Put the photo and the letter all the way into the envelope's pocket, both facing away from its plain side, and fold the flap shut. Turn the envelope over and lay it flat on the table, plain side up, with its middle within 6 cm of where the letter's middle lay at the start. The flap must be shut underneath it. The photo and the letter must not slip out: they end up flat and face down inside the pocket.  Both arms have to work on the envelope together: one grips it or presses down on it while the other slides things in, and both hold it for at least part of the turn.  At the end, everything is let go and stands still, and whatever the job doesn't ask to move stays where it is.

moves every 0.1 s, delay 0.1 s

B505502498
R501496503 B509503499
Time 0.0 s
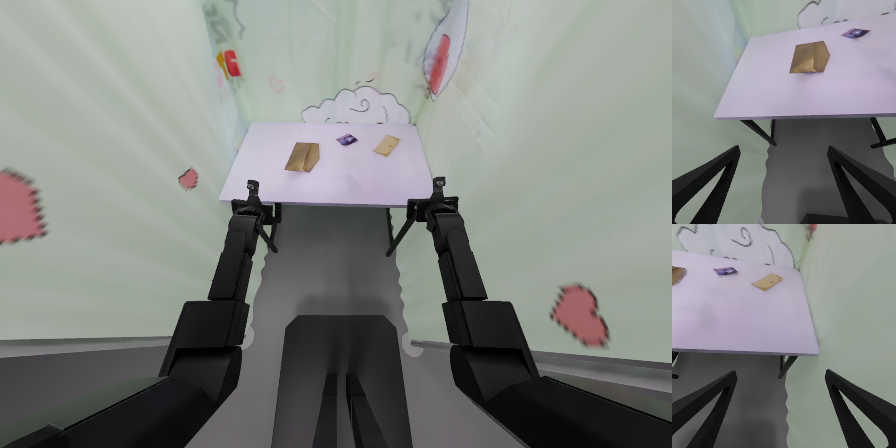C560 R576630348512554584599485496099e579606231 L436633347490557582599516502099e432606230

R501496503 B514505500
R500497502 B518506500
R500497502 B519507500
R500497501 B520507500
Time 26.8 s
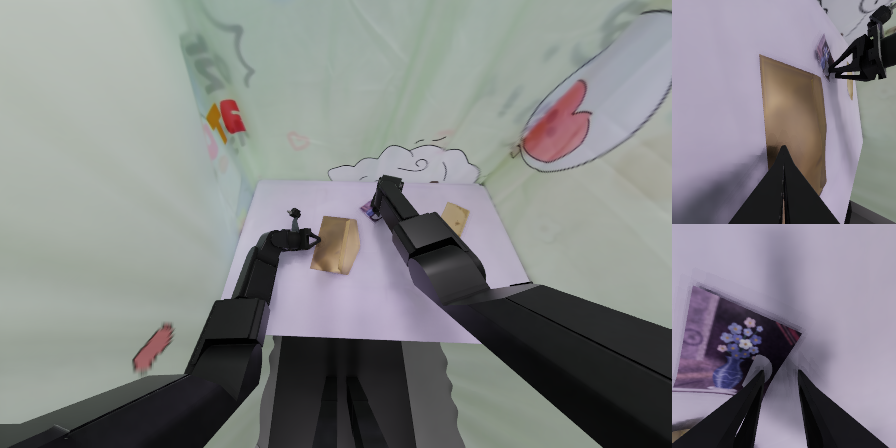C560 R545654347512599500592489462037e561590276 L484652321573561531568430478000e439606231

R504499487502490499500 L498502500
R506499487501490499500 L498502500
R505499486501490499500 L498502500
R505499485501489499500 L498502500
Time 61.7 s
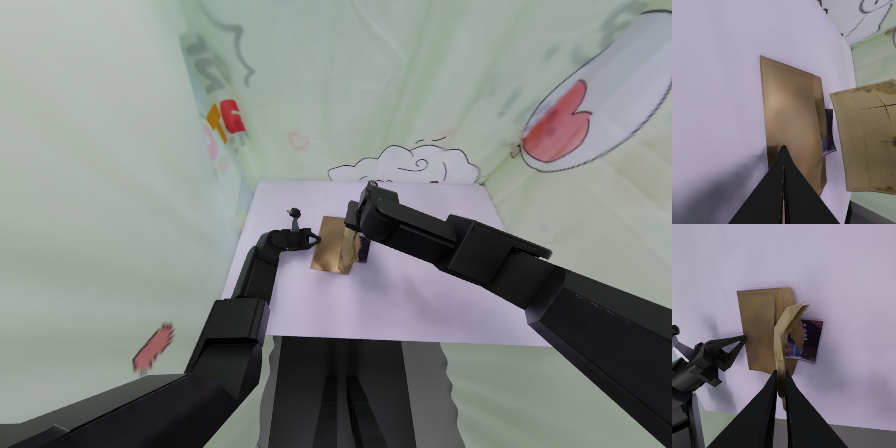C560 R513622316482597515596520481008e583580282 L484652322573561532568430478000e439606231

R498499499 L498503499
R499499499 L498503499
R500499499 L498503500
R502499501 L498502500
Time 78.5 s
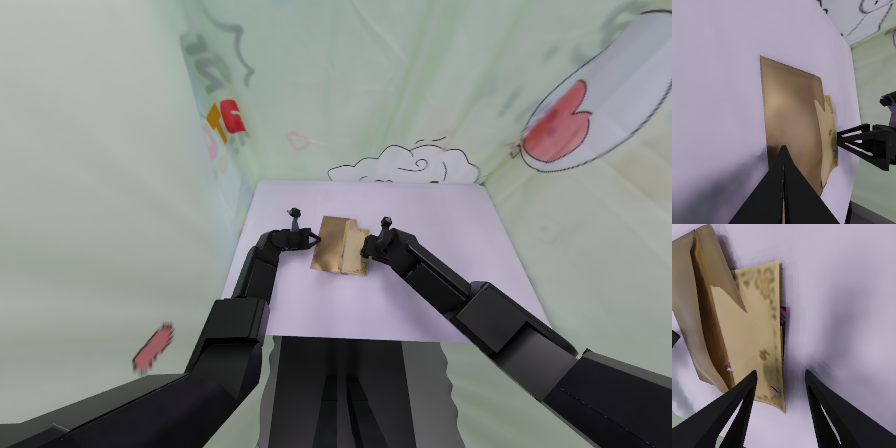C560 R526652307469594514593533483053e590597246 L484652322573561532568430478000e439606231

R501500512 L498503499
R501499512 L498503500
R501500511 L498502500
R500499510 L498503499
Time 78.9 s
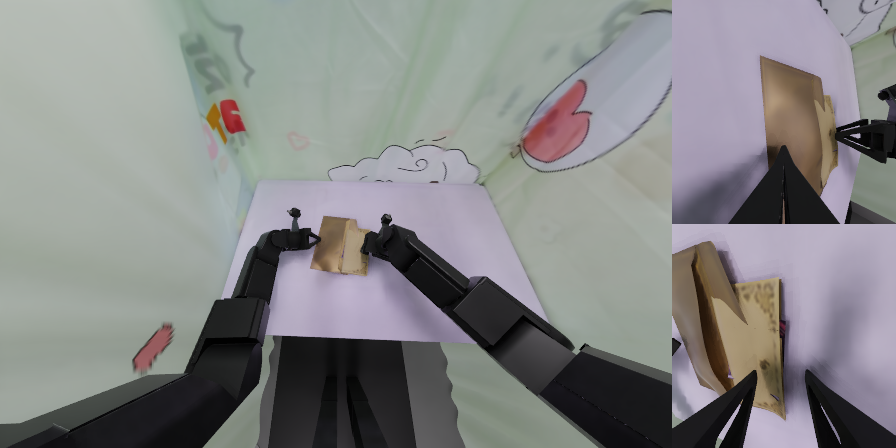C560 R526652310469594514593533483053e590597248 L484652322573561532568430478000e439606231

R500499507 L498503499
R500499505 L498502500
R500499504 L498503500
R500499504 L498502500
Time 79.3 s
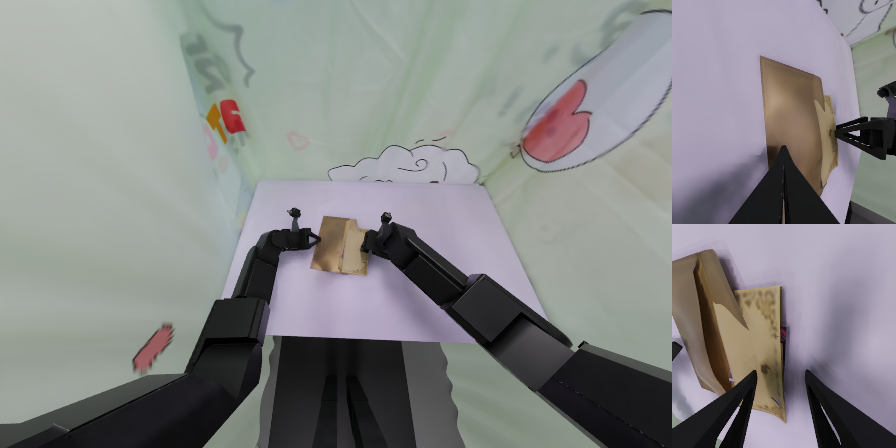C560 R526652311469594514593533483053e589597249 L484652322573561532568430478000e439606231

R500499504 L498503499
R500499503 L498503499
R500500502 L498503499
L498502500
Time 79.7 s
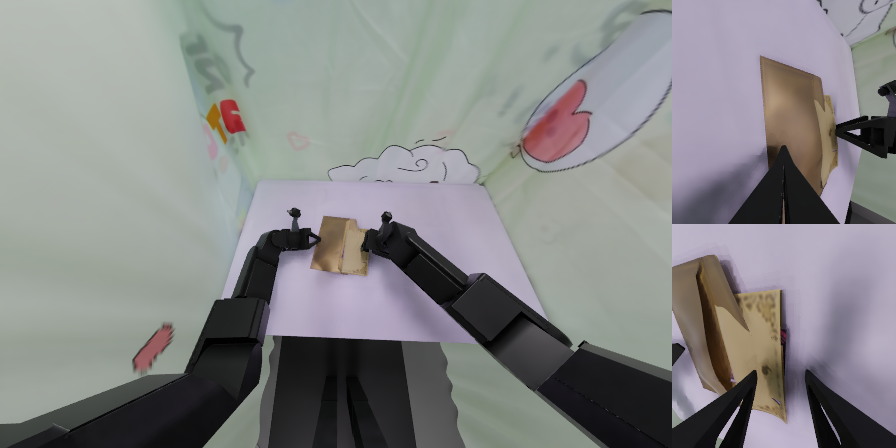C560 R526652312469594514593533482053e589597249 L484652322573561532568430478000e439606231

L498503500
L498503500
L498503499
L498503499
L498503500
R498501491 L498502500
R496501482 L498503499
R492501479 L498503499
R491503478 L498503500
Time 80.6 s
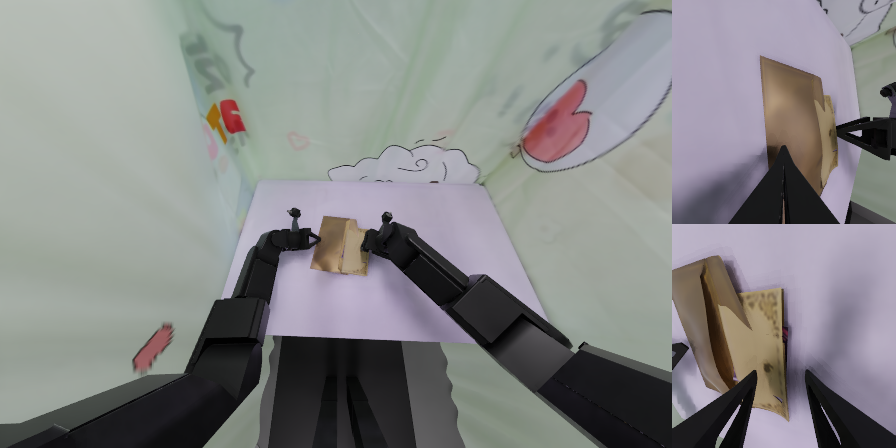C560 R526651310468594515592534481053e589597248 L484652322573561532568430478000e439606231

R487503489 L498502500
R482501497 L498503499
R486501498 L498503499
R491502500 L498503500
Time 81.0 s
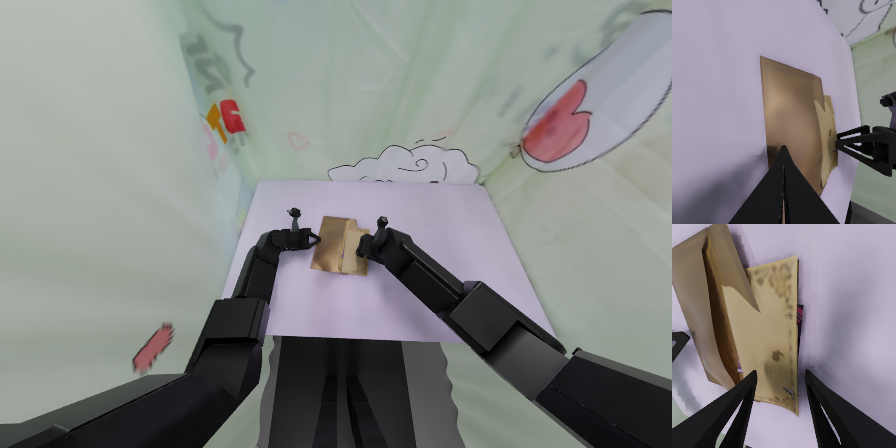C560 R521651307467593514592535481053e587599246 L484652322573561532568430478000e439606231

R495503503 L498503500
R493503504 L498503499
R494503501 L498503499
R496503501 L498502500
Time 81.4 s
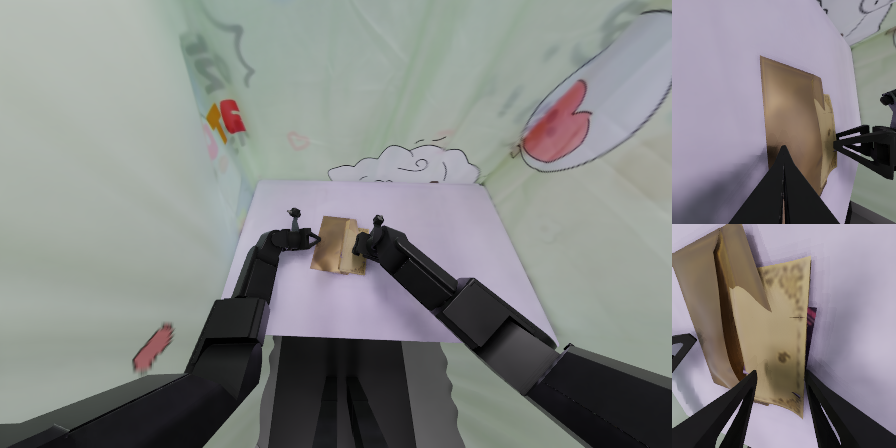C560 R518651308467593514592535481053e584599248 L484652322573561532568430478000e439606231

R496503501 L498502500
R494503503 L498502500
R494502503 L498503500
R497503500 L498503499
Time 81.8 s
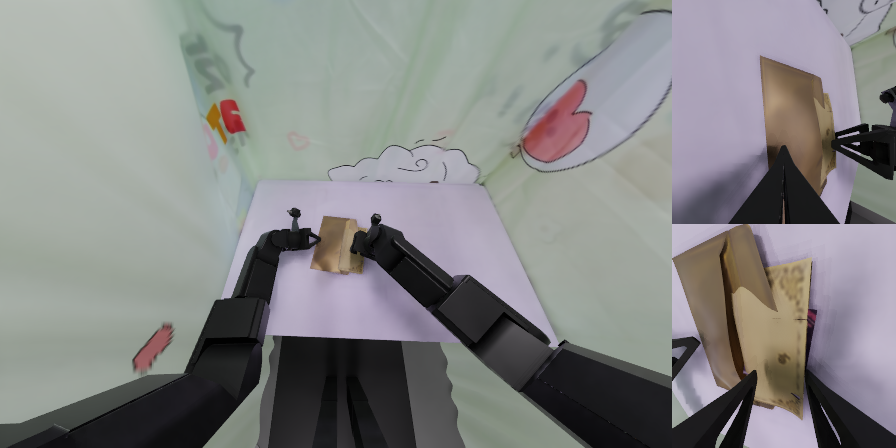C560 R516651310467593514592535481053e583599249 L484652322573561532568430478000e439606231

R499503498 L498503499
R500503497 L498502500
R500503498 L498502500
R500503498 L498502500
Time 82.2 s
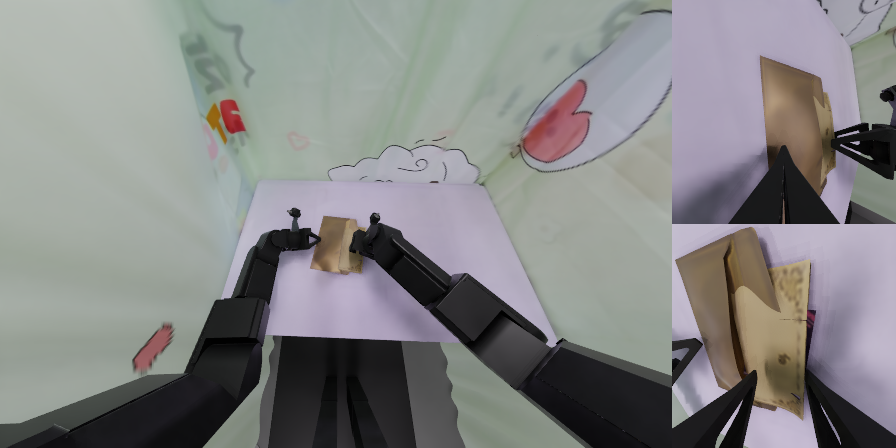C560 R516651310467593514592535481053e582599250 L484652322573561532568430478000e439606231

R500503498 L498503500
R500502499 L498503500
R500502499 L498503499
R500502499 L498503499
L498502500
L498502500
L498503500
L498502500
L498503499
R504501502 L498503499
R507501505 L498502500
R508502511 L498502500
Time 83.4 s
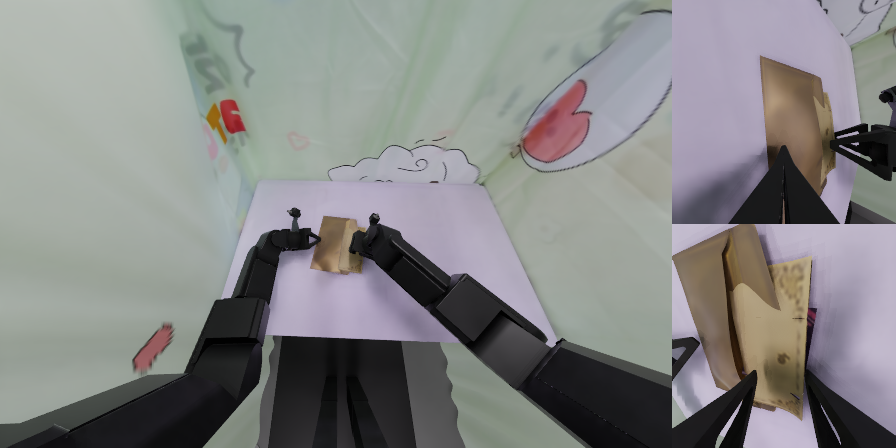C560 R516652310468594514592534482053e582599251 L484652322573561532568430478000e439606231

R507501517 L498503500
R501500516 L498503500
R494500511 L498503499
R486500506 L498503499
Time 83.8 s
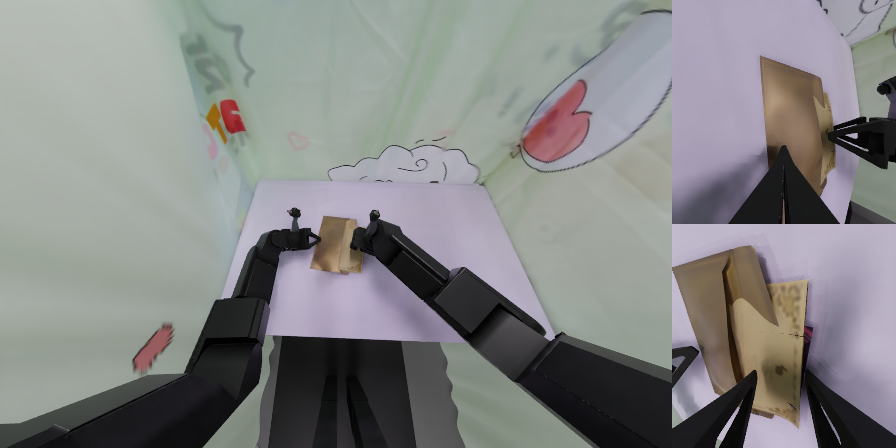C560 R517652314469594514593533483053e582598253 L484652322573561532568430478000e439606231

R482500504 L498502500
R482500505 L498502500
R483500505 L498503500
R479500505 L498503499
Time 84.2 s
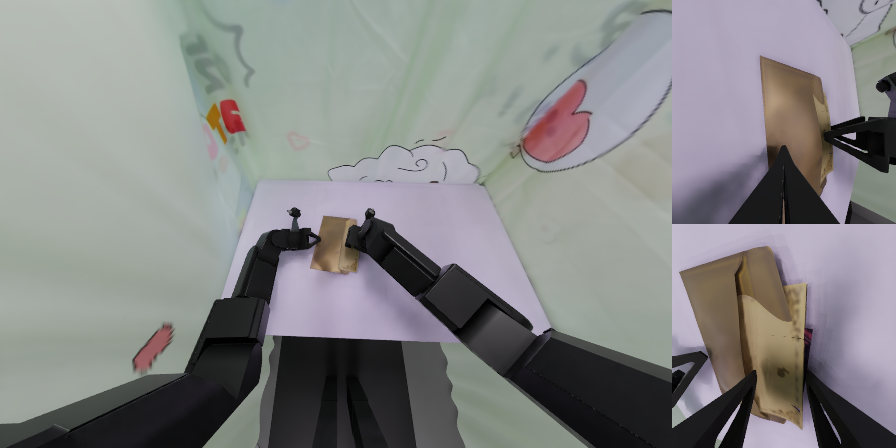C560 R513652315469594514592533480054e577599255 L484652322572561532568430478000e439606231

R475500503 L500503498
R473500501 L502503497
R473500500499497502500 L504503496
R473501498499497502500 L505503496
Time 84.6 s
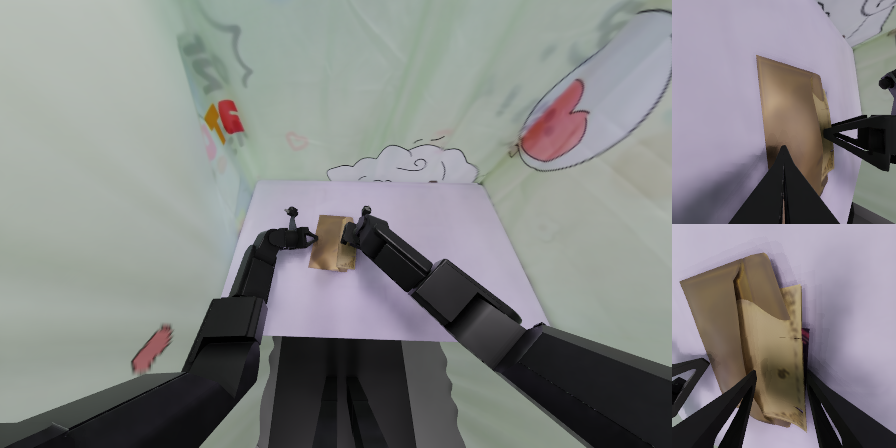C560 R510649320471594516592532479055e574596260 L483649326572562532569431478000e439603234

R483502496 L506503495
R495502501 L505503496
R498502503 L505503496
R495501503 L505503496
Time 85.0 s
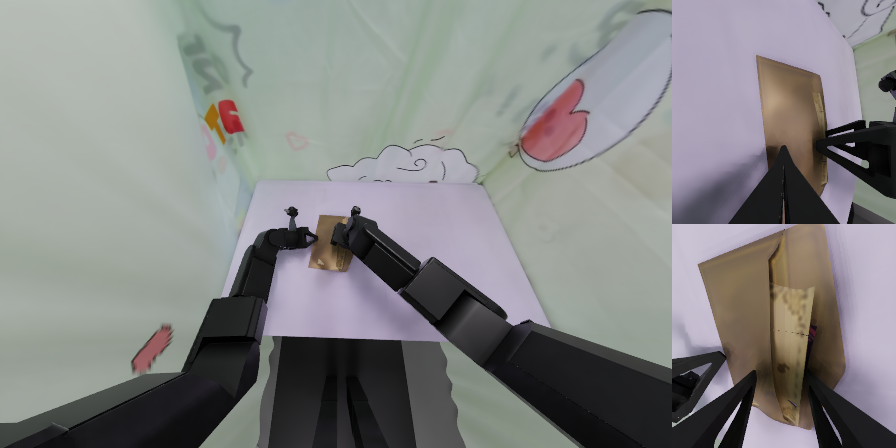C560 R503649319468594514592534482055e570596261 L483649325572562532569431478000e439603234

R493501504 L505503496
R493501502 L505503496
R495502501 L505503496
R497502500 L505503496
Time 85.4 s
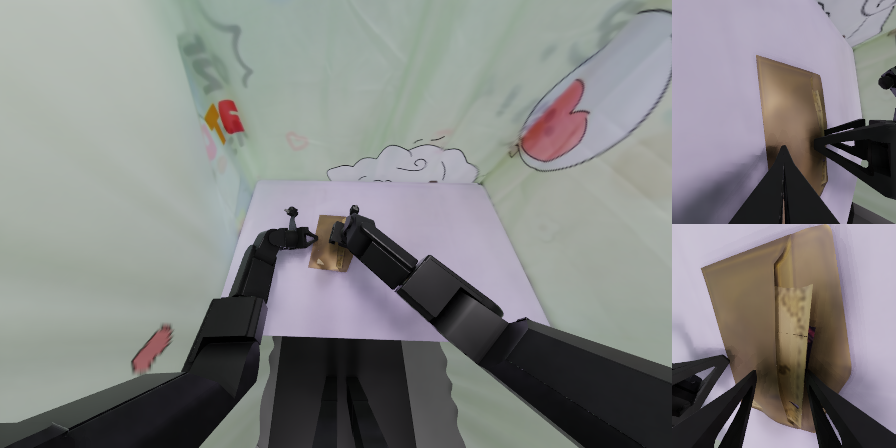C560 R502649320469594514592533481055e568596262 L483649325572562532569431478000e439603234

R498501500 L505503496
R498501500 L505503496
R498501500 L505503496
R498501500 L505503496
L505503496
L505503496
L505503496
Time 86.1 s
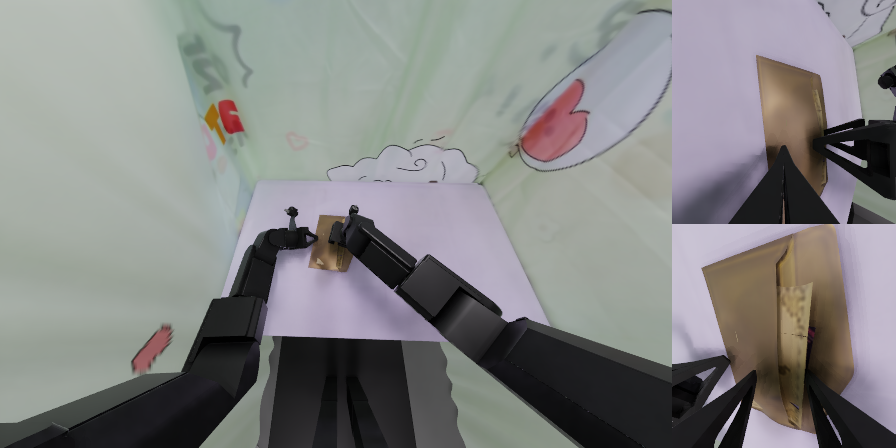C560 R501649320469594514592533481055e568596262 L483649325572562532569431478000e439603234

L505503496
L505503496
L505503496
L505503496
L505503496
L505503496
L505503496
R503501500500498500500 L502498498499499499500
R505501500500495500500 L500494499
R508501506500497500500 L498492500
R513501513 L495491502
R512501516 L493494502
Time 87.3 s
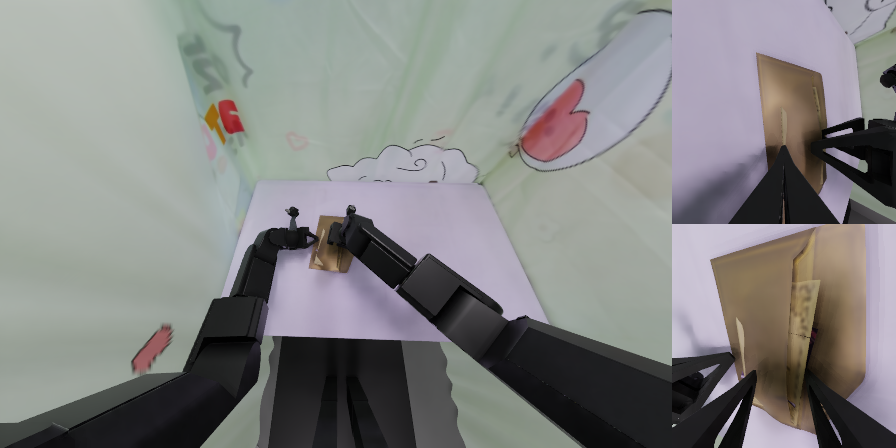C560 R500649320467594512593534486055e568595263 L483649325572563529569431479000e439603234

R510502515 L491497503502498499500
R509502510 L492500503
R508502507 L493503503
R505502504 L493504503
